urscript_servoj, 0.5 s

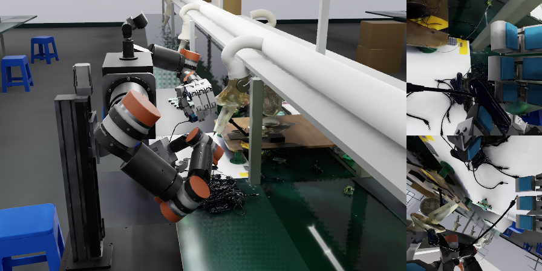R joints 137 -85 19 95 -87 69 -149, 180 -41 104, 72 69 -9, 69 -72 0, 81, tips -100 -52 143, -124 -148 145, -99 -167 142, -71 -184 139. L joints -158 -70 -6 103 -118 -7 -117, 274 42 243, 23 -7 -97, 52 -83 18, 5, tips -99 72 132, -89 99 125, -52 94 101, -26 107 90. Camera 42 -1768 838, 13 93 -34, 99 -14 0
servoj([2.3930, -1.4850, 0.3231, 1.6504, -1.5207, 1.2092, -2.5941]) # right
rq_move(110) # right
set_thumb([-0.100, -0.052, 0.143]) # right
set_index([-0.124, -0.148, 0.145]) # right
set_middle([-0.099, -0.167, 0.142]) # right
set_ring([-0.071, -0.184, 0.139]) # right
servoj([-2.7643, -1.2250, -0.1116, 1.8001, -2.0641, -0.1213, -2.0366]) # left
rq_move(246) # left
set_thumb([-0.099, 0.072, 0.132]) # left
set_index([-0.089, 0.099, 0.125]) # left
set_middle([-0.052, 0.094, 0.101]) # left
set_ring([-0.026, 0.107, 0.090]) # left

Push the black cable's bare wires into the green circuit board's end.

servoj([2.3707, -1.5266, 0.2871, 1.6323, -1.5616, 1.1747, -2.5797]) # right
rq_move(105) # right
set_thumb([-0.100, -0.053, 0.143]) # right
set_index([-0.124, -0.147, 0.145]) # right
set_middle([-0.098, -0.167, 0.142]) # right
set_ring([-0.071, -0.183, 0.139]) # right
servoj([-2.7277, -1.2593, -0.1554, 1.7669, -1.9415, -0.1585, -2.1282]) # left
rq_move(249) # left
set_thumb([-0.100, 0.072, 0.132]) # left
set_middle([-0.052, 0.093, 0.100]) # left
